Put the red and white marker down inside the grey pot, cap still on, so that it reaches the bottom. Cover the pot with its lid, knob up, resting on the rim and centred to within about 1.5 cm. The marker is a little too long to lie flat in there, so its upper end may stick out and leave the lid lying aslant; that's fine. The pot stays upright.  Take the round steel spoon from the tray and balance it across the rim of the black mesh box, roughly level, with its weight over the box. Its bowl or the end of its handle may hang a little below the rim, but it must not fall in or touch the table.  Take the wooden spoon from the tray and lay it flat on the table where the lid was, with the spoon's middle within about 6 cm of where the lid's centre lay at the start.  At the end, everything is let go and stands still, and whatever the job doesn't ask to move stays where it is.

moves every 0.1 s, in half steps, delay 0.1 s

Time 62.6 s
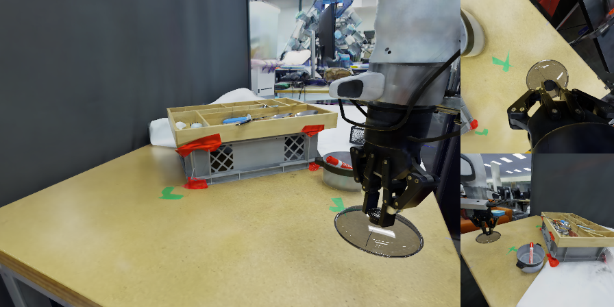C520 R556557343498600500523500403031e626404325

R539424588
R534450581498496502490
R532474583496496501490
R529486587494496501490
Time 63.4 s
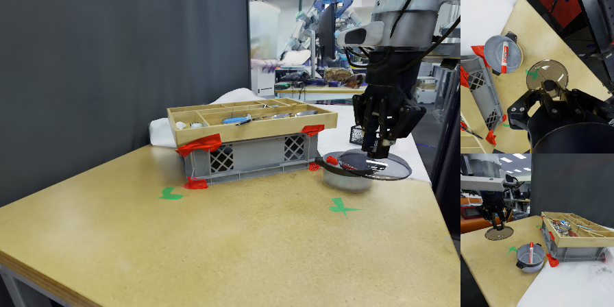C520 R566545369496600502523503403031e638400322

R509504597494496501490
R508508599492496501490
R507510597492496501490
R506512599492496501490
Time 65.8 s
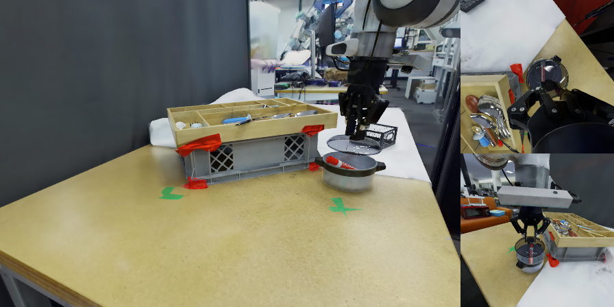C520 R574550406494600499525501403031e632406341

R494506501
R494500497
R497496495
R501494494
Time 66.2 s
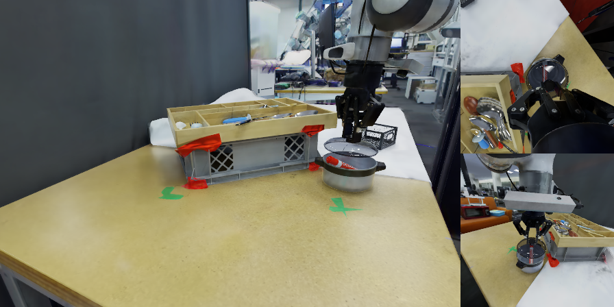C520 R572551407494600498525500403031e632407343

R503496494
R505496497
R505496497
R505494497
R504494499
R504494499
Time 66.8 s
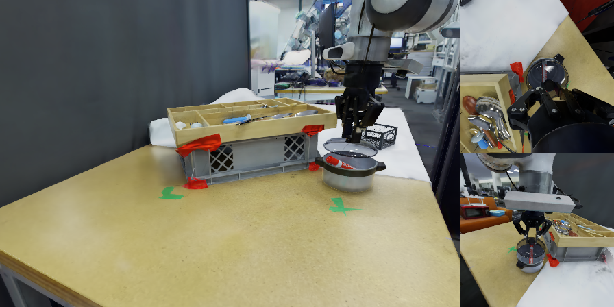C520 R572551406494600498525499403031e632407343

R502496498
R502498498
R503500496
R503500496
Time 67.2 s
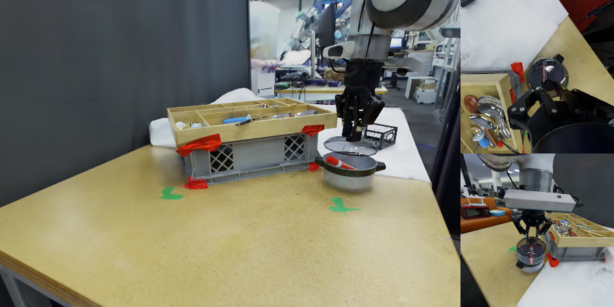C520 R573551406494600498525499403031e632407342

R503502496
R503502496
R503500496
hold
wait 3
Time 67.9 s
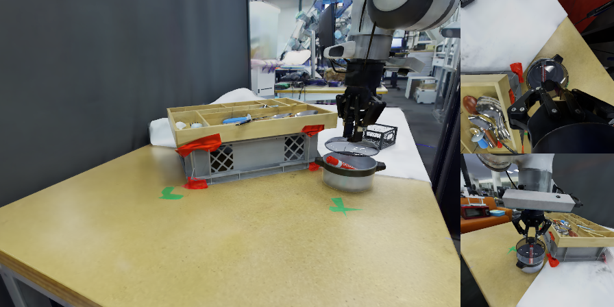C520 R573551406494600498525499403031e632407342

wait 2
R498510502501502506490
R498516502498502510490
R497522504500500510490
R499526506501498506490
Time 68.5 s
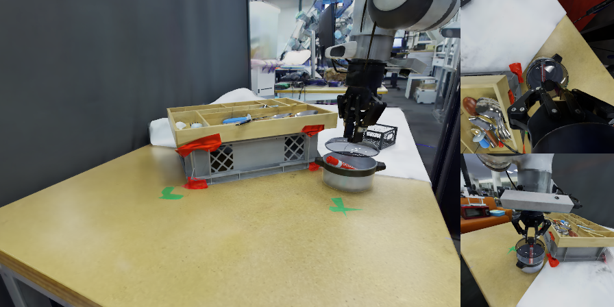C520 R573551405492600497523499403031e632407342

R498528510501496504490
R494532509
R492534509
R492532511
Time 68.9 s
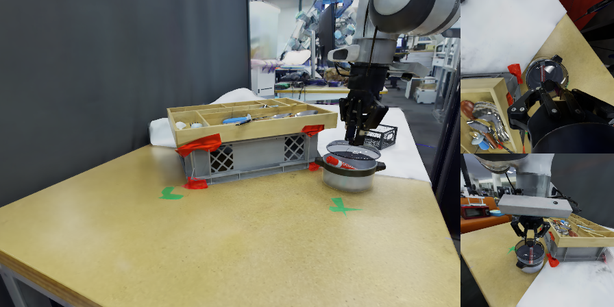C520 R574554405491600497523499403031e632407343

R492526511
R492520511
R490514510
R490512510
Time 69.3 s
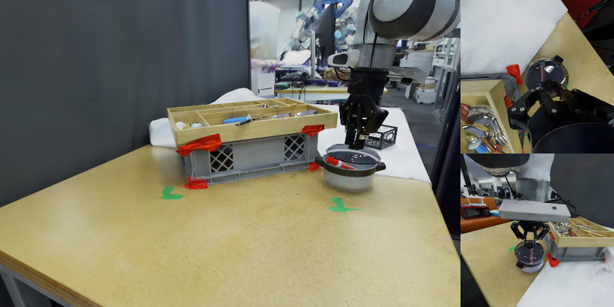C520 R574555405491600497523499403031e631408345

R492512511
R494510509
R495506507
R495502505
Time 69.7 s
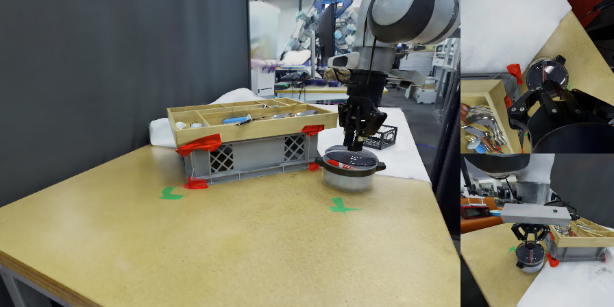C520 R573557406490599497525500403031e631409346

R495500503
hold
hold
hold
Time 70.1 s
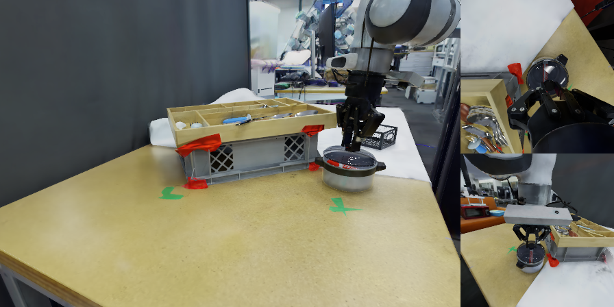C520 R573557407490599497525500403031e630409346

hold
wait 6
R500498498500500500520
R500498498500500500521
R500498498500500500521
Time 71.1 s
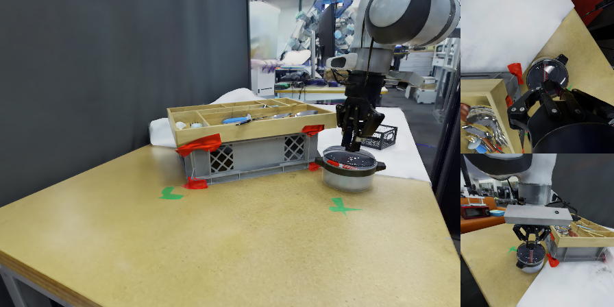C520 R573557407490599497525500403037e630409346

R500498498500500500514
R500498498500500500505
hold
hold
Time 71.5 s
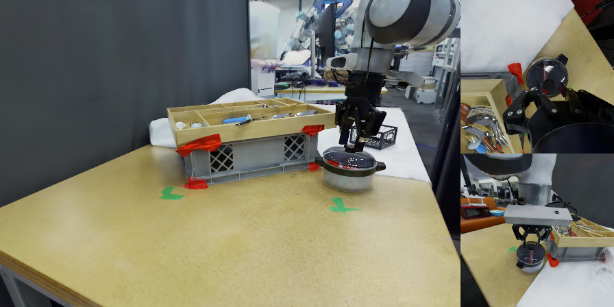C520 R572557407490599497525500403052e631409346

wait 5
R502474498
R502450498
R491410502500490498500
R480378507501480496500
R456362520503468494492
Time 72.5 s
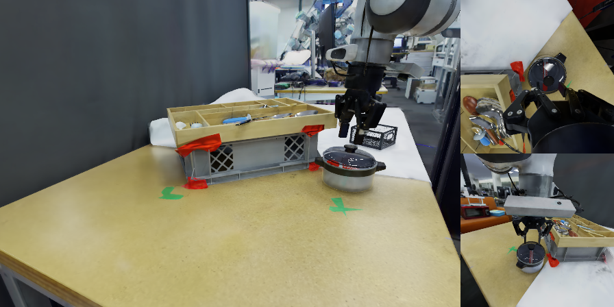C520 R571548407490599497528500404052e633406342

R437362533503462492492
R425394541504462491491
R420428546504466491500
R420458550504468491500
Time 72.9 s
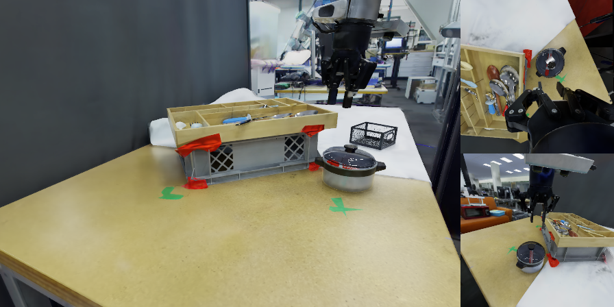C520 R561528410492600498544502410040e635404336

R439486542501478492500
R434502547499478492500
R427510552499478492500
R416510560501476492500
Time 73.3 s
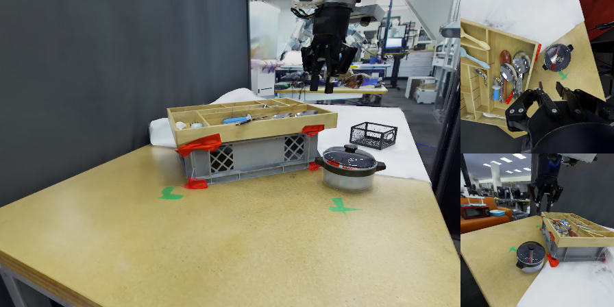C520 R552523414493600498554502416040e632406339

R429514552501482492500
R425516553501482492493
R423516555501480492493
R418514558501480492495
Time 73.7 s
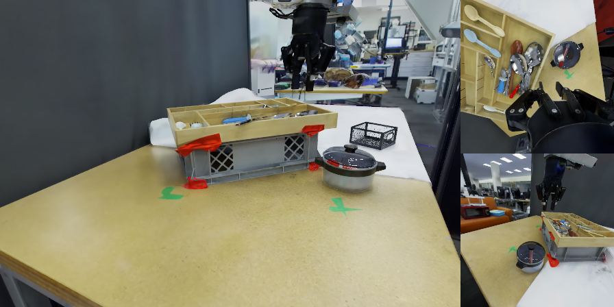C520 R542522419495600499561502421033e626411345

R427516554501482492500
R438528548501484492500
R449538544501484492500
R458542539501484492500
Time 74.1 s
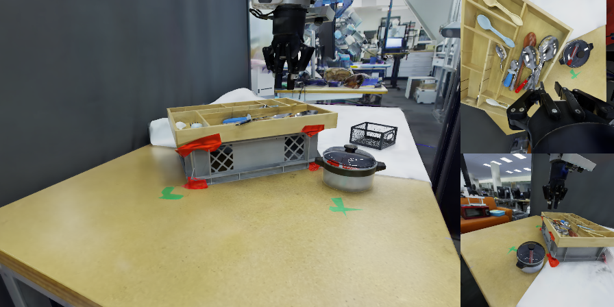C520 R533523424496600499568502426034e621416350

R465542534503486492500
R470538531503488494500
R477532528503490494500
R479530527503492494500
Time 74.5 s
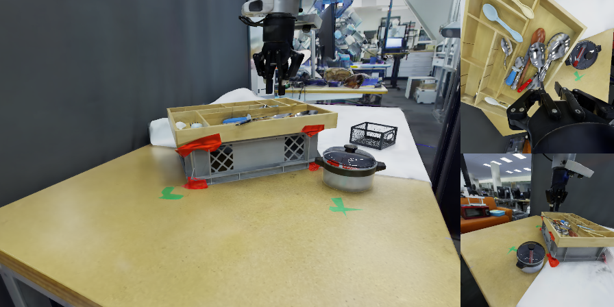C520 R528526426497600499572502430034e617420354

R481528525503492492500
R481528525501492492500
R484528521501492492500
R488526520501494494500
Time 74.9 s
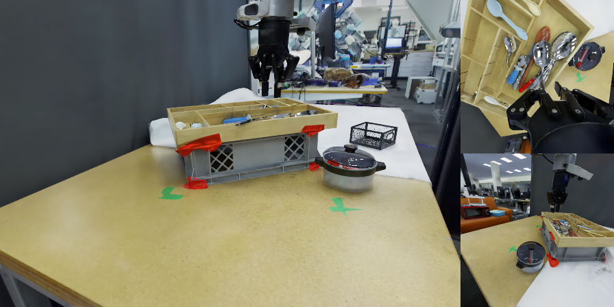C520 R526527427498600499574501433034e616423355

R492524519503496494500
R495520517503498494500
R497518516503498494500
R497518516503498494500
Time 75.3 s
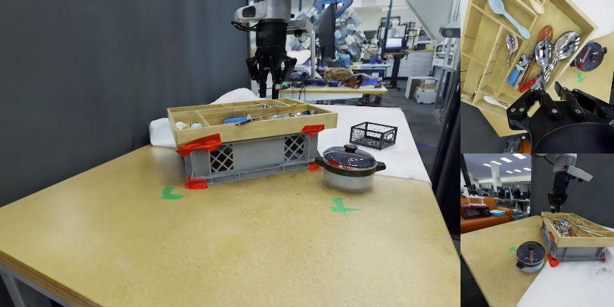C520 R525528428498600499574501433034e615424356

R499518514503498494500
R498518512
R498514510
R499506506
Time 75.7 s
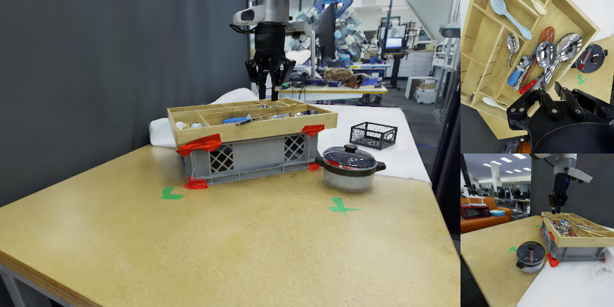C520 R525530429499600500575500434034e614425357

hold
R502496502
R502494500
R502496498
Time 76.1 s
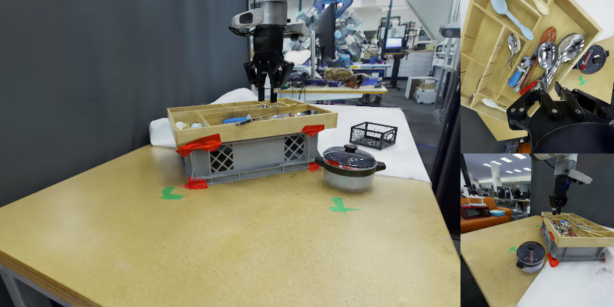C520 R525530430500600500575500434034e613426358

R503498496
R505500497
R505500497
R505498497
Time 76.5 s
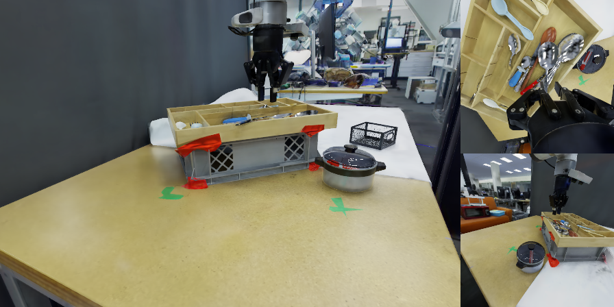C520 R525530430500600500575500434034e613427357

R505498497
R503498496
R501516494
R499532494
R497534493
R494540497
R491540502
R491540506
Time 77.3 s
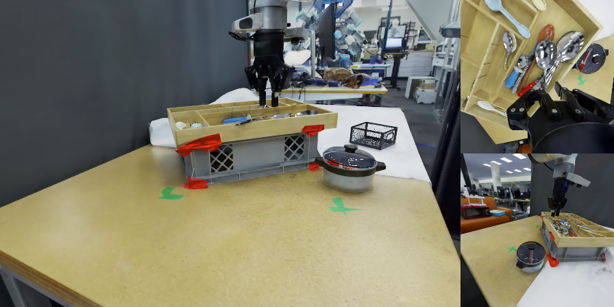C520 R526534428502600499575498434034e612427358

R491536506
R491532506
R491528506
R491528506
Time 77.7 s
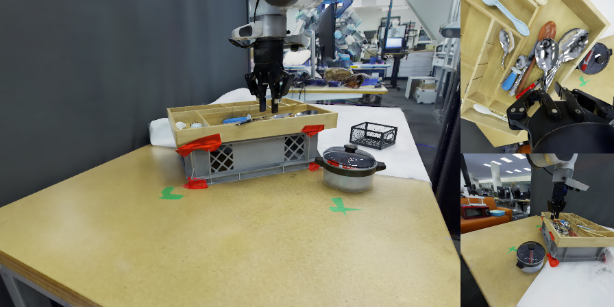C520 R526538428502600499575498434034e611429359

R491528506
R491526506
R491520506
R491516506
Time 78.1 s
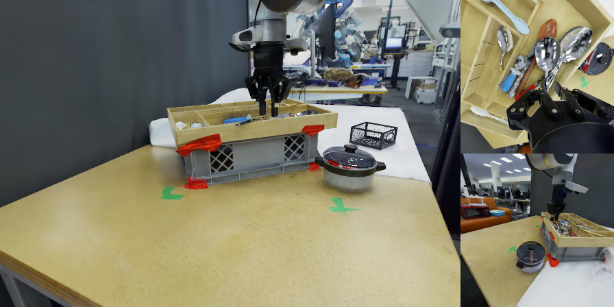C520 R526540428502600499575498434034e611430359

R491512506
R491510506
R493510505
R495508503
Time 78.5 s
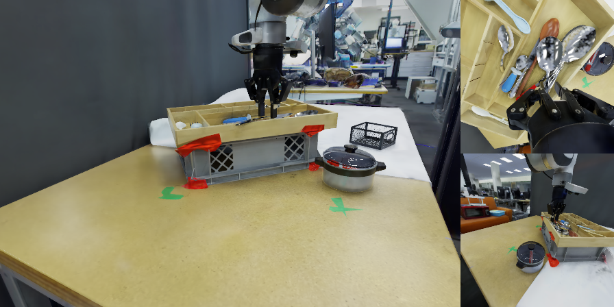C520 R525541429500600500575500434034e611430359

R498504502
hold
hold
hold
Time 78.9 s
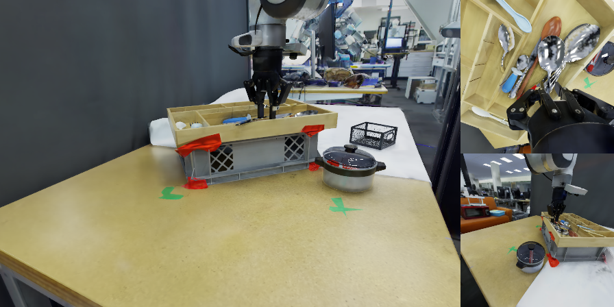C520 R524542429500600500575500434034e611430359

hold
R502498500500500500466
R502498500500500500466
R502498500500500500468
R500498500500500500478
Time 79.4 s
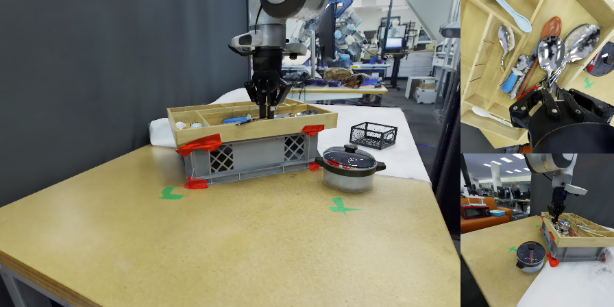C520 R524542429500600500575500434012e611430359

R500498500500500500488
R500498500500500500493
R500498500500500500493
R500498500500500500493
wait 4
R500474500
R500450500
R521416508
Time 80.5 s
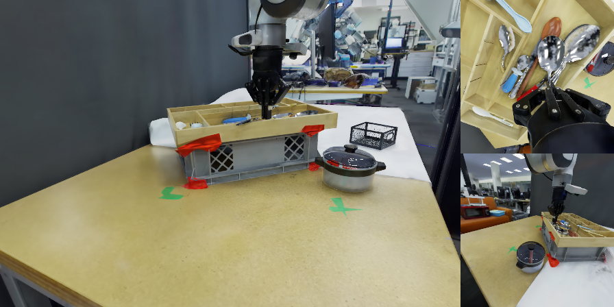C520 R524540430499600501575501434007e611429359

R540390513498502498493
R567402522497516495493
R586424530497530495493
R572460519497528495493
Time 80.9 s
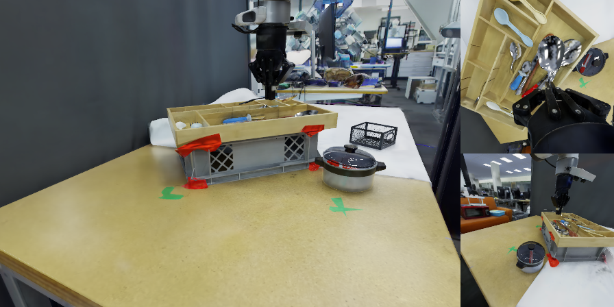C520 R530526435501600504571502430007e615424357

R575488514495530495493
R577502510495532495493
R575506510495532495493
R585502516496536497493
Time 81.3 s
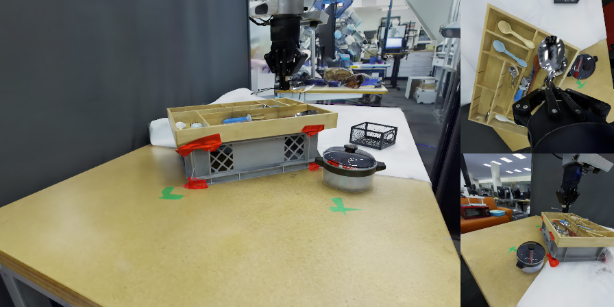C520 R540525440504600505559501419007e618421356

R588500520496538497493
R582498517498534498493
R582498519498534498493
R582498521498536498493
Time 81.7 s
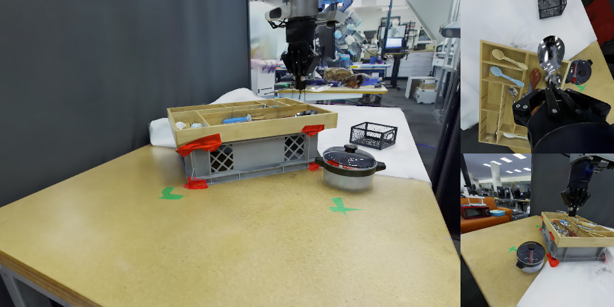C520 R553525445508600505544501410007e621420356

R574500518498534500493
R578500520498536500493
R581500523498536500493
R574500520500534500493
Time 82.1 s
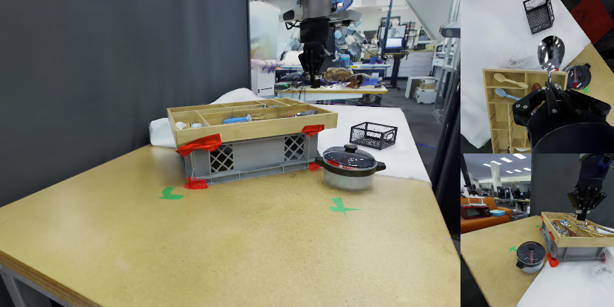C520 R565525451511599505528502404007e624418356

R576500520500534500493
R577500522500536498493
R570500519500534500493
R573502522500536498493
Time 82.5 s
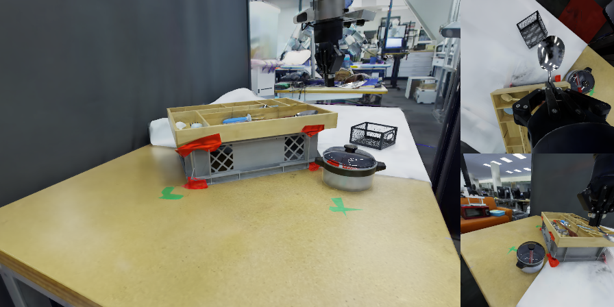C520 R577525457514599505510504401007e626418357

R577502524498536498493
R571502521498534498493
R575502524498534498493
R577504524498536498493
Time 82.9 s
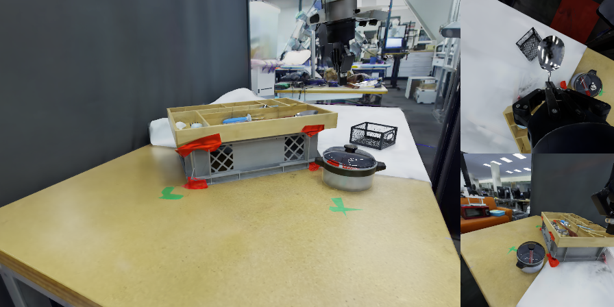C520 R589525462517598505493506400007e628418358

R571506521496534497493
R573508524496536497493
R574510528496538497493
R564512528496534497493
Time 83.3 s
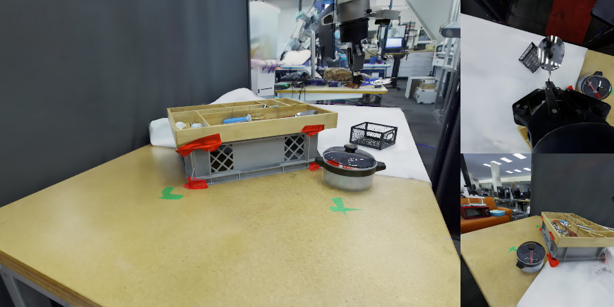C520 R601524466520598504476509403007e630418359

R563518534498538498493
R564522538498542498493
R545522531496534497493
R543530530496536497493
